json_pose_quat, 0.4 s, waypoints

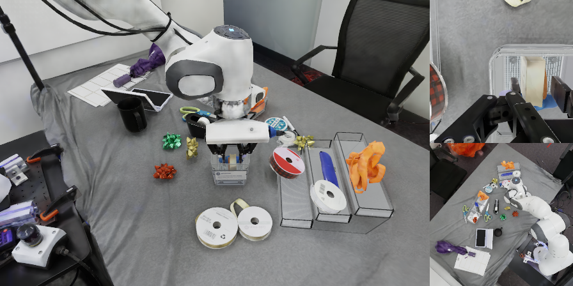R 586 -302 73, -1 0 -100, -81 59 1, 40. Camera 274 -721 606, 39 63 -67, 82 -57 -5
{"arm": {"position": [0.586, -0.302, 0.073], "rotation": [0.002, 0.452, -0.892, -0.002], "gripper": 0.040}}

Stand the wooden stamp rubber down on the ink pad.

{"arm": {"rotation": [0.003, 0.453, -0.891, -0.002], "gripper": 0.000}}
